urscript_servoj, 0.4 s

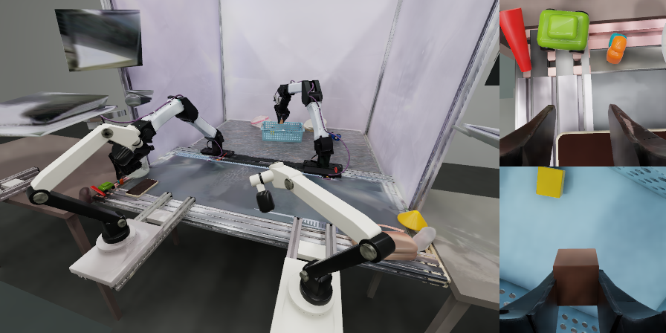R joints 35 127 116 -50 0 0, 420 0 108, 38 29 -88, 58 -81 -2, 28. L joints 169 139 121 -56 55 75, -485 525 83, 0 83 -55, 100 -5 -8, 40. Camera -1119 -234 550, 85 25 -46, 29 -96 0
servoj([0.6135, 2.2220, 2.0225, -0.8700, -0.0086, 0.0077]) # right
rq_move(170) # right
servoj([2.9420, 2.4204, 2.1140, -0.9730, 0.9543, 1.3098]) # left
rq_move(135) # left

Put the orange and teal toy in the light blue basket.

servoj([0.6185, 2.2365, 2.0081, -0.8398, 0.0106, 0.0029]) # right
rq_move(255) # right
servoj([2.9152, 2.4363, 2.0767, -0.9575, 1.0518, 1.2567]) # left
rq_move(133) # left
